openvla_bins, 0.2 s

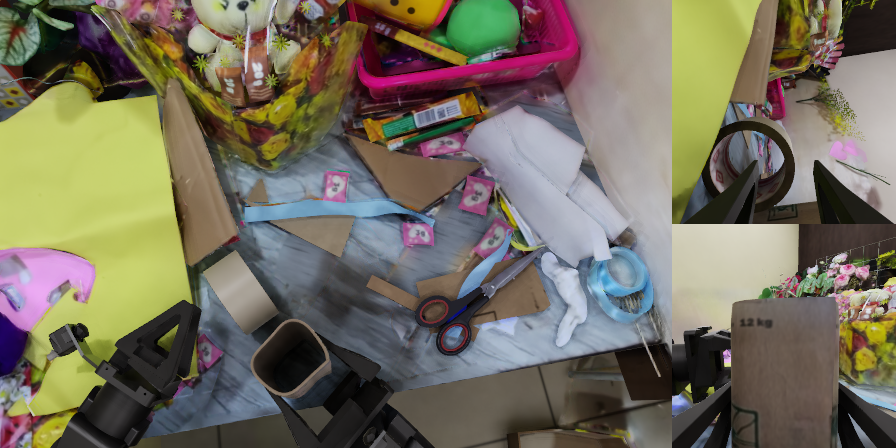R -41 152 540, -69 -71 -14, 67 -70 24, 70. L -165 99 558, 53 -81 25, 8 -24 -97, 42. Camera 642, -1 -34 -94

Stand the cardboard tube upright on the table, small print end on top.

128 128 129 128 128 128 162 128 128 128 128 128 128 107
